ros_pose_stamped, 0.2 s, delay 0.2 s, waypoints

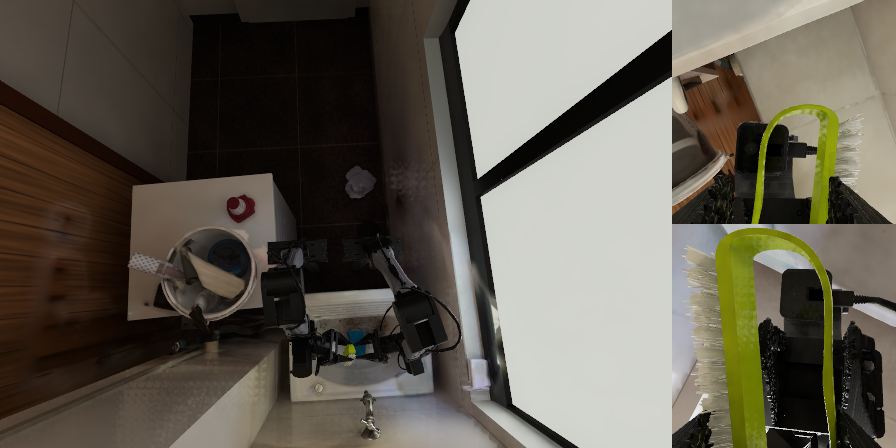R 340 31 147, 30 85 -43, -89 9 -44, 45. L 345 61 111, 20 -94 -29, 92 7 40, 39. Camera 133 -2 1228, -20 1 -98, 5 100 0
right_pose: {position: {x: 0.3402, y: 0.0314, z: 0.1471}, orientation: {x: -0.647, y: 0.545, z: 0.188, w: 0.499}}
right_gripper: {position: 0.0447}
left_pose: {position: {x: 0.3450, y: 0.0608, z: 0.1106}, orientation: {x: 0.628, y: 0.503, z: -0.268, w: 0.530}}
left_gripper: {position: 0.0390}

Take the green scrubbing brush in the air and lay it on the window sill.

right_pose: {position: {x: 0.3404, y: 0.0314, z: 0.1468}, orientation: {x: -0.650, y: 0.544, z: 0.187, w: 0.497}}
right_gripper: {position: 0.0395}
left_pose: {position: {x: 0.3704, y: 0.0510, z: 0.1233}, orientation: {x: 0.637, y: 0.484, z: -0.234, w: 0.553}}
left_gripper: {position: 0.0375}
